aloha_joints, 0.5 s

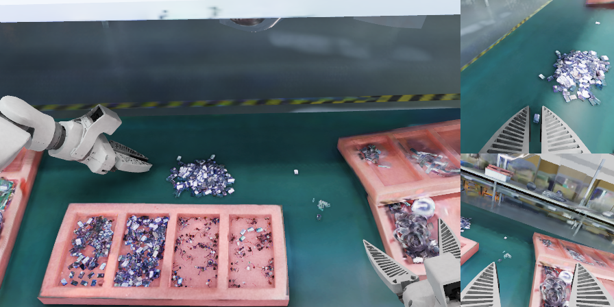R joints -156 6 5 -167 -21 -23 17, 360 -258 164, 93 0 -37, 12 -94 31, 119. L joints 31 52 57 -62 -27 21 -60, 660 253 26, 33 -55 -77, -86 -50 -1, 16. Camera 10 46 796, 66 -1 -75, -3 -100 -1
[0.534, 0.900, 0.996, -1.081, -0.478, 0.359, -1.042, 0.14, -2.727, 0.108, 0.086, -2.923, -0.364, -0.403, 0.292, 0.99]

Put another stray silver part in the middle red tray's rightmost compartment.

[0.536, 0.889, 1.000, -1.064, -0.473, 0.344, -1.043, 0.15, -2.727, 0.108, 0.086, -2.923, -0.364, -0.403, 0.292, 0.99]
